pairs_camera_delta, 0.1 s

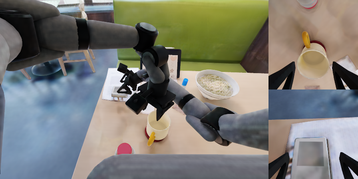R -74 -18 726, -79 35 51, 12 -72 68, 79. L 59 78 452, -9 81 58, -70 -47 54, 59. Base. Camera 565, 0 -70 -72

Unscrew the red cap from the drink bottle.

R: position x=+6 y=-11 z=-6 rotation rx=+0.7 ry=+0.5 rz=+0.2 grip=+1 | L: position x=-9 y=-3 z=-17 rotation rx=+1.6 ry=+0.1 rz=-0.6 grip=+2 | base forward=+0 left=+0 turn_left=+0.0
